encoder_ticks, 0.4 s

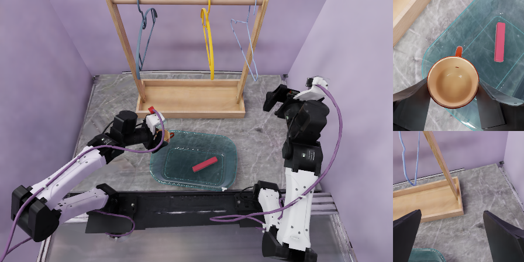R joints -13 40 64 -31 -6 13, 253 -331 393, 99 -10 -11, -13 -97 -22, 87. L joints -34 57 43 -19 22 13, 225 90 186, 44 -74 -51, -85 -52 1, 58. Camera -195 -33 940, 51 -2 -86, -3 -100 1
1900,2506,2780,1697,1975,2195,87,1666,2698,2532,1832,2293,2192,58

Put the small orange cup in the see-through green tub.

1900,2506,2780,1697,1975,2195,87,1509,2745,2488,1951,2157,2111,18
